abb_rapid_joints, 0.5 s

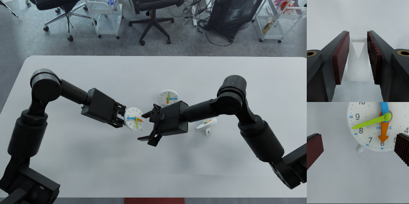R joints -56 85 80 -101 51 88 -29, 417 65 109, 8 63 -77, 99 -13 0, 86. L joints 42 97 -95 -84 -43 105 -130, 455 110 69, -6 -60 -80, 100 -9 -1, 22. Camera 208 24 740, 46 -1 -89, 0 -100 1
T_ROB_R: MoveAbsJ [-55.8,84.6,80.5,-101.0,50.5,88.4,-29.0], vmax, fine, tool0;
T_ROB_R: g_MoveTo 85.6;
T_ROB_L: MoveAbsJ [41.8,97.4,-95.0,-84.1,-42.6,104.6,-130.3], vmax, fine, tool0;
T_ROB_L: g_MoveTo 22.0;

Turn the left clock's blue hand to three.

T_ROB_R: MoveAbsJ [-50.0,90.3,76.7,-101.4,45.7,91.0,-22.5], vmax, fine, tool0;
T_ROB_L: g_MoveTo 0.0;
